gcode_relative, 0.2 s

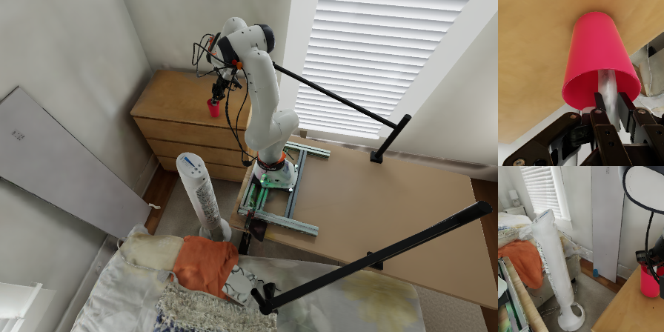R 438 -363 121, 39 39 -83, -70 71 0, 19. Camera -96 664 1097, 16 -53 -83, -96 -29 0

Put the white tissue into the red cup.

G91 G1 X0.0 Y-0.1 Z-5.7 A0.0 B0.0 C0.0 S0.2
